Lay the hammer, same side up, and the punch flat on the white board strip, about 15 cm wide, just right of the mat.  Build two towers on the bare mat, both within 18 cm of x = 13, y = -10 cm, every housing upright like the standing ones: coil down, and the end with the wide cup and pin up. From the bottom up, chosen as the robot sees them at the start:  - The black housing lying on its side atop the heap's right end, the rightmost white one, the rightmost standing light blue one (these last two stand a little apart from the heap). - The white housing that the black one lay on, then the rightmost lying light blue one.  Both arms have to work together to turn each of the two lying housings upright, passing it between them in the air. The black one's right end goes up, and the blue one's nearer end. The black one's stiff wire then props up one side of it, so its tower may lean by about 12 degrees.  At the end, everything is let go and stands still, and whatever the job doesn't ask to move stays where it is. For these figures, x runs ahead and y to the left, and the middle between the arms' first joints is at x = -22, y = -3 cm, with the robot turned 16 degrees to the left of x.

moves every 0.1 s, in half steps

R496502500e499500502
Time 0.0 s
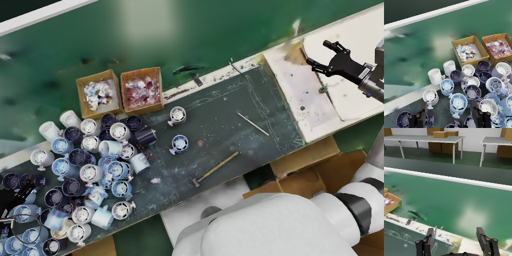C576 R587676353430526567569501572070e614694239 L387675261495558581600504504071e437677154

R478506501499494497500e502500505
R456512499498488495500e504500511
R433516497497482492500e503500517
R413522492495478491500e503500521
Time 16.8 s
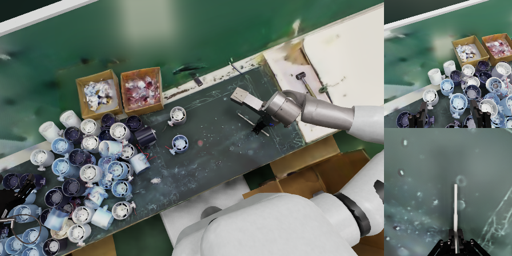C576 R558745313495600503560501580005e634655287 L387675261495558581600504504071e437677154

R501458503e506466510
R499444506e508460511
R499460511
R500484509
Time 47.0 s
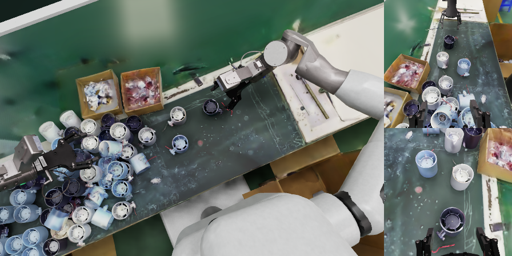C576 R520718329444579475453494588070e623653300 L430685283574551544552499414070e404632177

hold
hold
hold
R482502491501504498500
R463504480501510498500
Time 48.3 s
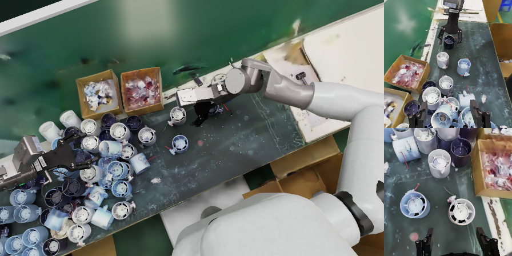C576 R494722317445583489477497597070e608664304 L430685283574550544551500414070e404632176

R429506458497514496500
R429506458497514496500
R429506458499514497500
R429508458499514497500
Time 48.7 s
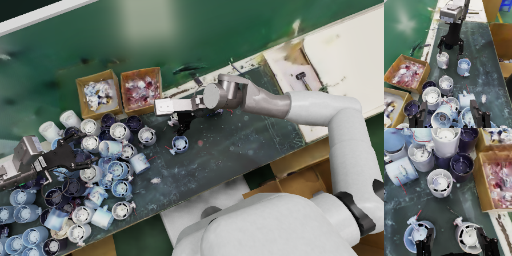C576 R481723310447585495488498599070e595672304 L430685283574550544551500414070e404632176

R435508460497512496500
R444506465496510498500
R455504474498508499500
R464504478498508499500e463496507
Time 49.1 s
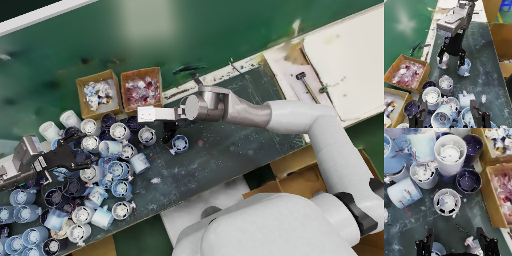C576 R471724304448586498496500600070e584679301 L430685283574550544551500414070e404632176

R472504485499506497500
R485502495
R486502496503502499500
R485502495
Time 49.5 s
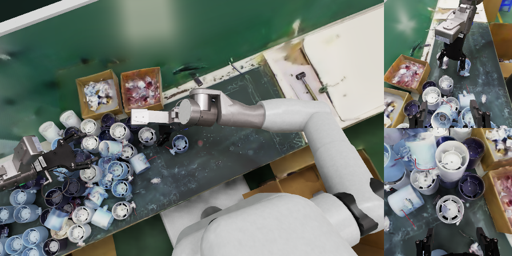C576 R468725302449586499498500600070e581677303 L430685283574550544551500414070e404632176

R484502492500502500500
R487502494
R489502495501504498500e489488510
R490504493e488484512
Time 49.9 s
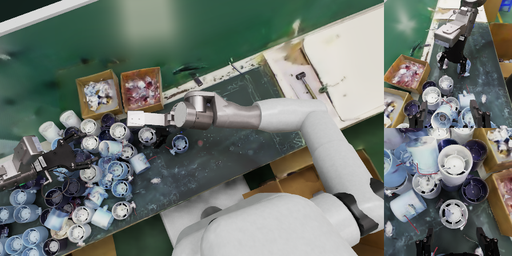C576 R466725301450586500501501600070e578676303 L430685283574550544551500414070e404632176

R489500499
R490500498500502500500
R492500498
R496502498e497492507
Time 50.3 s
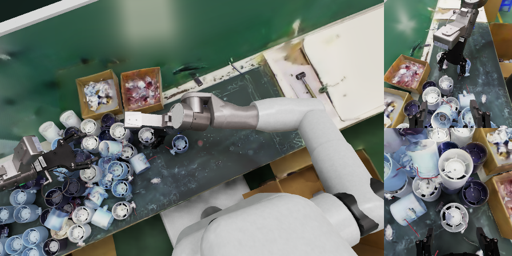C576 R464725300450586500501501600070e576676304 L430685283574550544551500414070e404632176

Re498490508
R500502504
hold
hold
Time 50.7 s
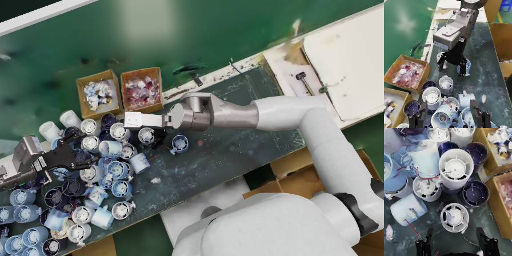C576 R464725300450586500501501600070e576675304 L430685283574550544551500414070e404632176

hold
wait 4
R493514501
R484530501
R482538500
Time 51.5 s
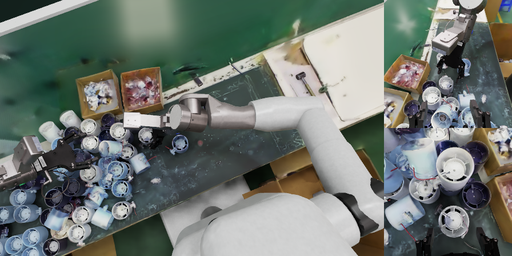C576 R463728301450586501502500600070e575675304 L430685283574550544551500414070e404632176

R482536500e480478515
R484530501e481472517
R488524507
R486522502
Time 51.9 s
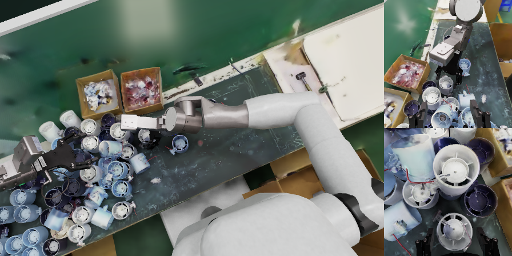C576 R459735301450586501502500600070e572671306 L430685283574550544551500414070e404632176

R487522498
R492512498501498498470e488488506
R498504499501498498470e494488508
R498498504502500501480
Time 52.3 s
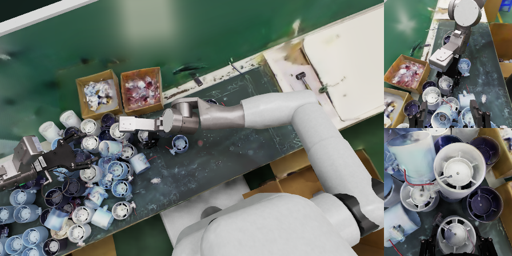C576 R458737301450587500501500600056e570671307 L430685283574550544551500414070e404632176

R499498502500500500485
R500500500500500500485
R500500500500500500485
R500478500
R500458500
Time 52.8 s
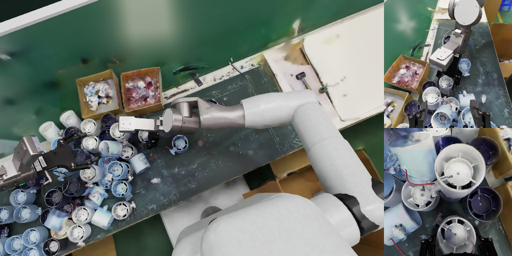C576 R458737300451587500501500600056e570670307 L430685283574550544551500414070e404632176

R497422501
R496402503e499456526
R494432504e497462521
R498472510
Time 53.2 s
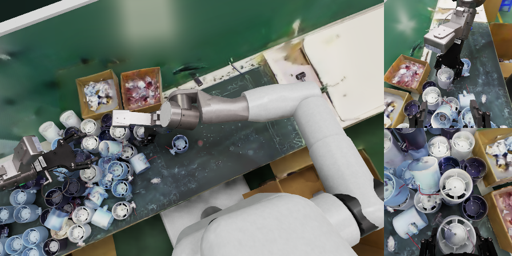C576 R457722300450586500501500600056e569665310 L430685283574550544551500414070e404632176

R503500504
hold
hold
R523496498500496500490
R547492494500492500490
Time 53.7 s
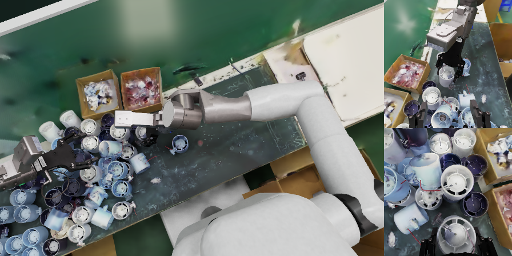C576 R460721300450587499499500600056e572663311 L430685283574550544551500414070e404632176

R565490493500488500490
R571488494500488500490e568444525
R575488496502488501490e570434524
R548490501504492500490
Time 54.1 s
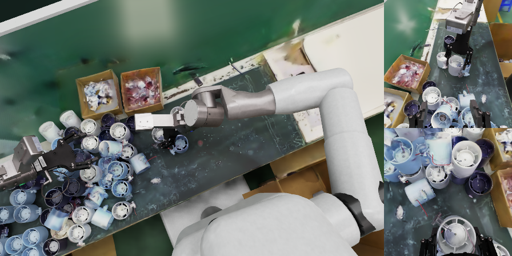C576 R472719298450586495491501600056e584656314 L430685283574550544551500414070e404632176

R547496498503492499490
R560496491500488500490
R576498494500488500490e571454500
R552498498500492500490e547460500
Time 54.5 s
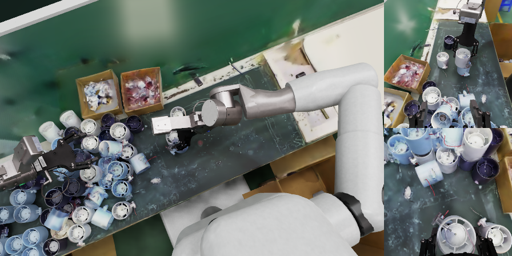C576 R485719296451586491484501599056e596649314 L430685283574550544551500414070e404632176

R554504499503492499490
R561508493502488501490
R575516491498488499490
R553510496500492500490
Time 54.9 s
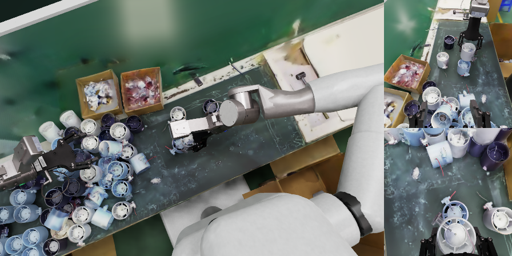C576 R497721295451586488476500597056e607644312 L430685283574550544551500414070e404632176

R551516495501492498490
R558522490500490500490
R570528491498490499490
R550518493498492499490
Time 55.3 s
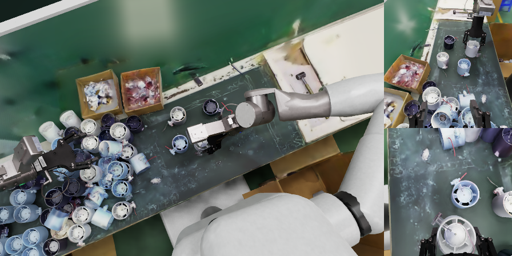C576 R508725293452587484469500595056e616642308 L430685283574550544551500414070e404632176

R544522496501494498490
R540524495500492500490
R544528492498494499490
R536522495500496500490
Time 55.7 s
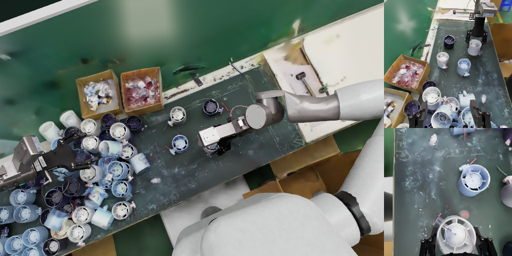C576 R516729292453587483464499593056e621641305 L430685283574550544551500414070e404632176

R529518496500496500490
R518518495
R510518498
R507518499
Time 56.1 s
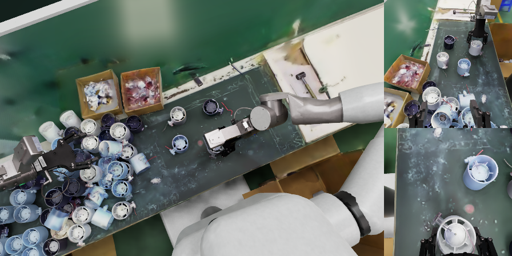C576 R519733292453586482463500593056e623641303 L430685283574550544551500414070e404632176

R504514500
R503512499
R503512499
R503512499
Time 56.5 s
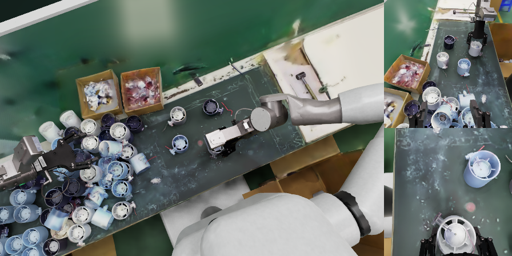C576 R520735292453587482463500593056e623641303 L430685283574550544551500414070e404632176

R503512499500498500490
R501508498
R501504498
hold
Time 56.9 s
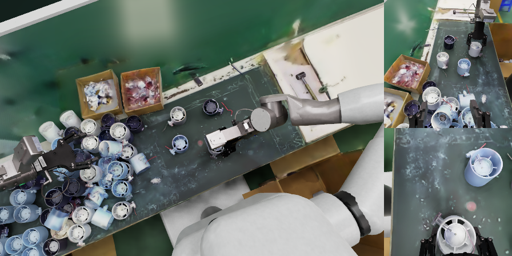C576 R520736292453587482463499593056e623642303 L430685283574550544551500414070e404632176

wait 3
R500508496
R500512496
R499508497498500499515
R500504500498500499515
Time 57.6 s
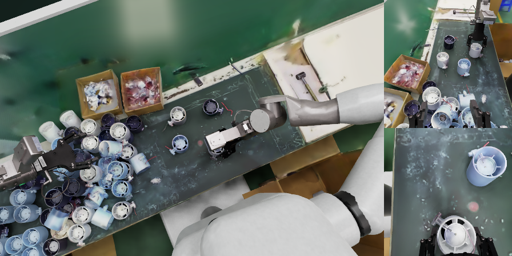C576 R520738291454587481462500593063e622642303 L430685283574550544551500414070e404632176

R499500502500500500513
hold
hold
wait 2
R505486503
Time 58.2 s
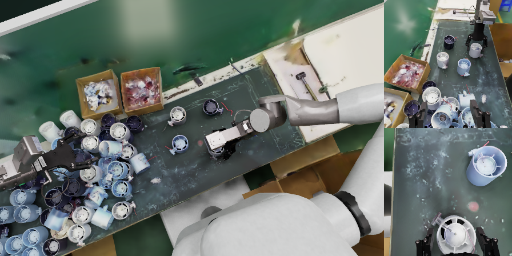C576 R520737291454587481462500592070e623642303 L430685283574550544551500414070e404632176

R514474504
R524452514
R531438519
R518438517
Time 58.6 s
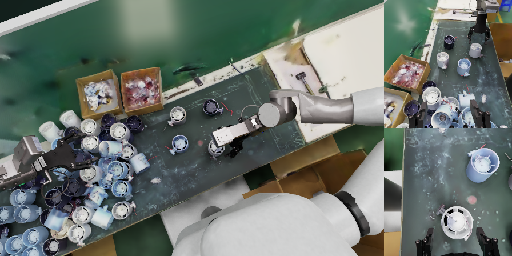C576 R525728292454587480462501592070e628638299 L430685283574550544551500414070e404632176

R506444512
R498466504
R498488504
hold
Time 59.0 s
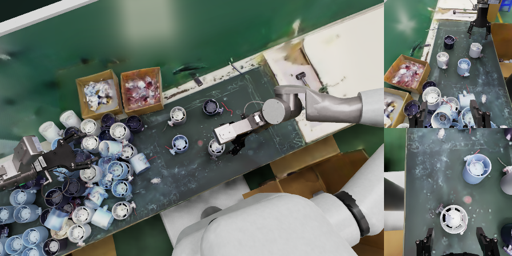C576 R525723293454587481462500592070e631636297 L430685283574550544551500414070e404632177

hold
L508506502499504502500e498500504
L529520500497512507500e494498517
L559542497492524516500e490494535
L583560493488536525500e488490554
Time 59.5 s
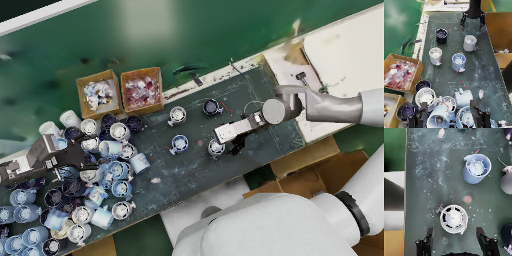C576 R525723293454587481462500592070e631636297 L437691282574558534541501409070e403631181

L597570486486546535500e486484571
L598580475488554543500e489480583
L591582466492560549500e494472592
L574582460494564555500e500466599
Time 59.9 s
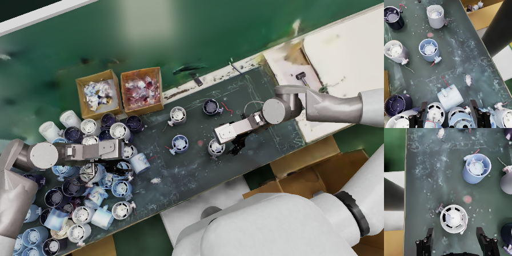C576 R525723293454587481462500593070e631636297 L452706278561579507508502400070e401628195

L556576460500568560500e509460604
L537566464508570559500e518456602
L523554471511572556500e527452597
L510542478515570553500e534450591
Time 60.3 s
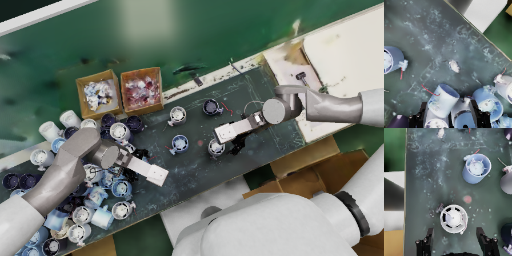C576 R525723293454587481462500593070e631636297 L459721271515598491453499412070e405618217

L504530486517566548500e540450583
L502518492516560541500e542452571
L500510496515554534500e543458560
L501506498512544526500e538464547
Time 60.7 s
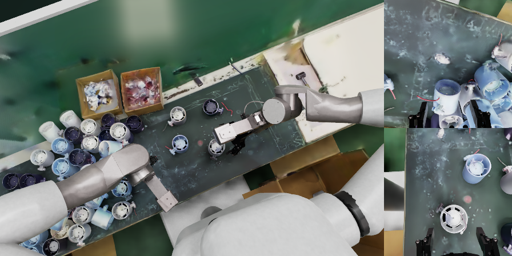C576 R525723293454587481462500593070e631636297 L459724270486599503422491438070e413610231

L501502498509532518500e530474534
L502500501506520510500e519484520
L500500500503508504500e509492509
hold
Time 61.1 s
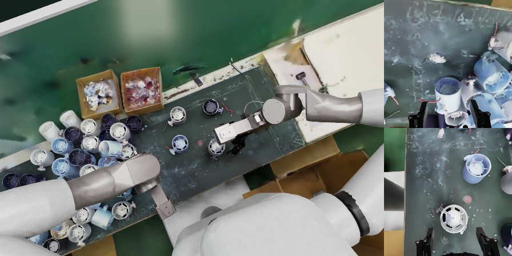C576 R525723293454587481462500593070e631636297 L459725270481598508416488448070e416607234

hold
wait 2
L499512502
L496524503
L495532502e485546504
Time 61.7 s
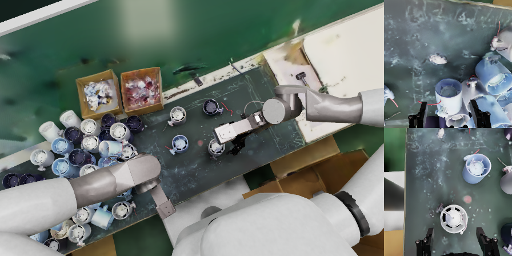C576 R525723293454587481462500593070e631636297 L459727271481598509415488448070e416608235

L496522500e480548495
L501524498
L499526502
L495528502
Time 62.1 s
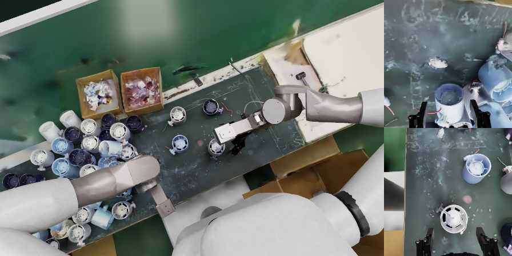C576 R525723293454587481462500593070e631636297 L458732271481598509415488448070e414615235

L493530501e488544497
L493532501e485550495
L499524497
L498520499
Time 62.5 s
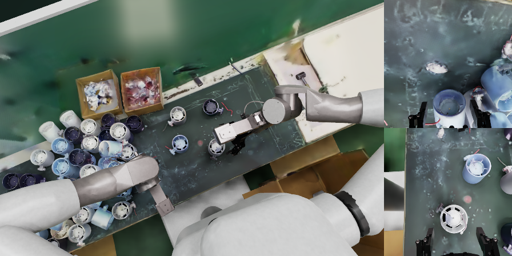C576 R525723293454587481462500593070e631636297 L457737272481598509416488447070e412621235

L496524503
L498518499500500500471e495526497
L498508495499500502471e494520495
L502502496498498499480
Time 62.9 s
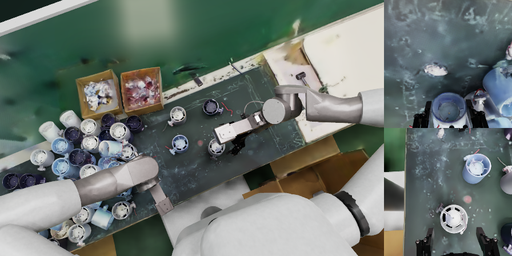C576 R525723293454587481462500593070e631636297 L456739272480598509416488447055e411624235

L504502497498500499486
L501502498498500499486
L501502498500500500486
L504490500
L509478500
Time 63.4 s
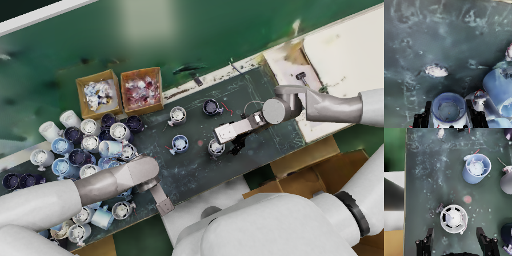C576 R525723293454587481462500593070e631636297 L457738271480598508416488447056e411624235

L509470504
L508468506
L508468506
L511468505
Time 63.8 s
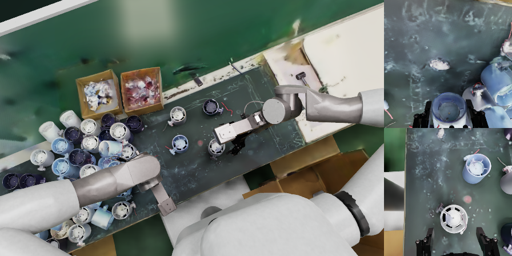C576 R525723293454587481462500593070e631636297 L459734272480598508416488446056e411622234

L510468507
L511468505
L508470506
L505482504
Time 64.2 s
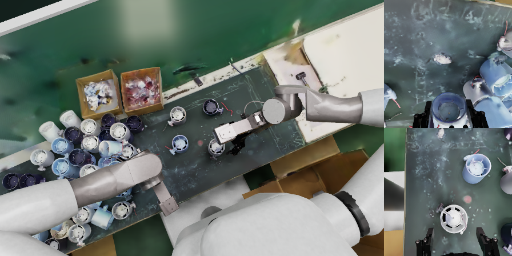C576 R525723293454587481462500593070e631636297 L461728273480598509416488446056e412619234

L503492504e505486503
Le505488504
hold
hold
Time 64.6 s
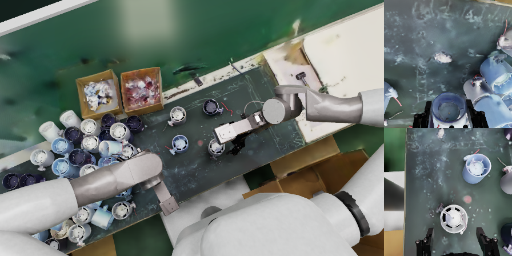C576 R525723293454587481462500593070e631636297 L461727273480598509416488447056e412618234

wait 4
R498498499 L506492501498496495490
R496496498498500504500 L514486504497490488490
R494494499497500505500 L519478511497488483490
R495496497497500505500 L519476511497486483490e496486485
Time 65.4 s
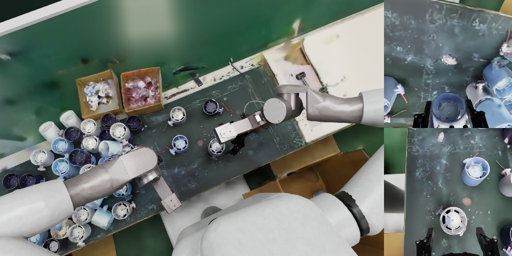C576 R524722293451585480462500592070e631636296 L464724273489599504419494441056e411617232

R496498498497500505500 L519476511497486483490e497484488
R498500499 L509484509498492490490
R496500498497502505500 L511484510499490488490
R493496497496500509500 L520480509497488483490
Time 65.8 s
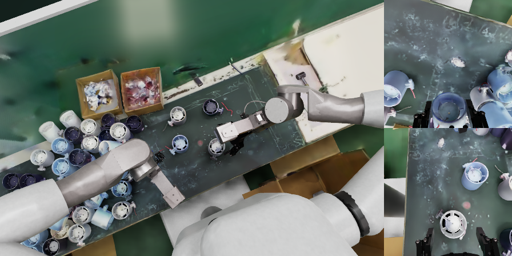C576 R523721293448583479462499592070e632636296 L468721273498600501424500435056e410615229

R495496497496500509500 L521478512496486480490
L514486509499490488490
R497500496496502505500 L514486509498488486490e498490490
R492496494493502510500 L520484505496484480490e496492485
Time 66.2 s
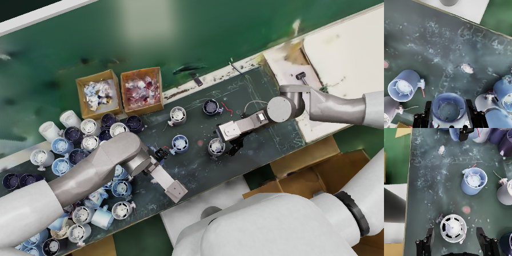C576 R522720292444580477462500592070e633637295 L471718274508600499430505429056e409615227

R493496497495502511500 L513482510497486483490
R493496497495500511500 L516484508494484480490
R491494496494500513500 L524482511494480475490
R495498497496502509500 L515488509498484481490
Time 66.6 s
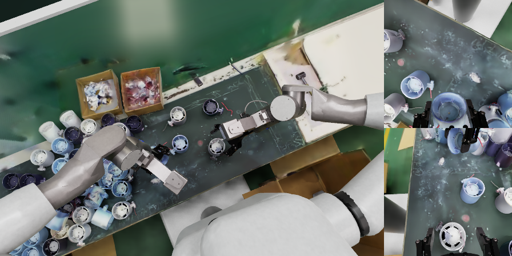C576 R519718291436573474462499593070e634637293 L475714276524597498442513419056e407617223

R494498495496502509500 L516490508496484480490
R490494493494500513500 L522488506493480472490
R489494495493500514500 L523488508494476471490
R489494495491502514500 L521490508494476471490
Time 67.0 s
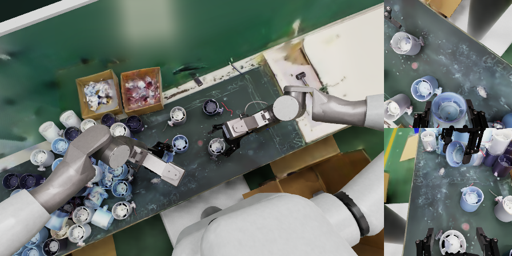C576 R516716290430565472462499593070e634638293 L480712277542591499458518411056e405620218

R487494494491502514500 L521492508492476470490
R487494494492502516500 L521492508492476470490
R487494494492500516500 L521492508494476471490
R490496493493500514500 L521490508494476471490
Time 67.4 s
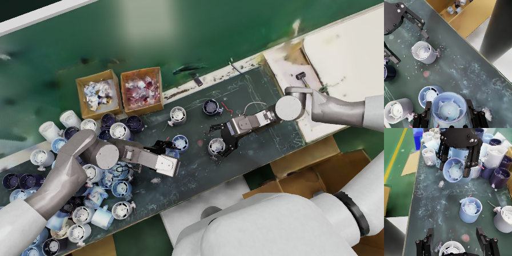C576 R513713289422555469463499593070e634638293 L485710279560580503478520404056e403625213

R488494492493500514500 L519490507492476470490
R486494491491500514500 L519492507492476470490
R492500494494500508500 L512496503498486481490
R494500495496500509500 L512496503497488483490
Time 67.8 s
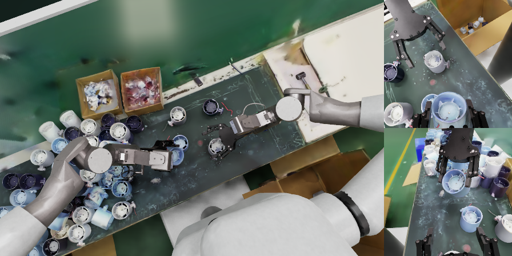C576 R511712288418547467463500593070e633640293 L487709280571570509494518402056e402629209

R492496494495502511500 L515492505495484478490
R494498495496502509500 L512494503496486480490
R494498495497500507500 L510496502497486483490
R491498496496500509500 L514494504497486483490
